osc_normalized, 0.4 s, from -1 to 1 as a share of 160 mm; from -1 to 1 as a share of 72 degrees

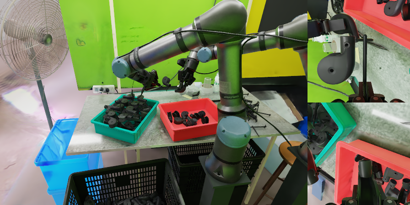R 458 297 180, -39 42 -82, 26 -80 -54, 26. L 491 439 195, 42 -71 -57, -29 49 -82, 5. Camera -499 608 644, 86 -13 -50, -14 -99 1

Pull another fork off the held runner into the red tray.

[-0.558, -0.305, -0.136, -0.066, 0.115, -0.032, 1.00, 0.000, 0.000, 0.000, 0.000, 0.000, 0.000, 0.99]
